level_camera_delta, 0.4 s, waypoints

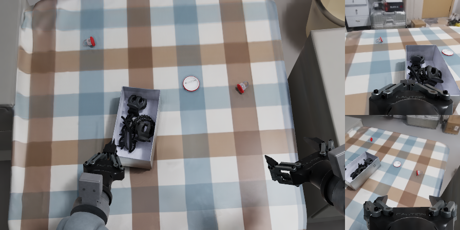R 226 938 311, -29 74 61, 91 0 42, 89. L -141 1115 386, 10 53 84, 99 0 -12, 2. Camera 1171, 0 93 38, 100 0 0

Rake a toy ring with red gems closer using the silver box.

R500500500500500500501 L500494500499500500498
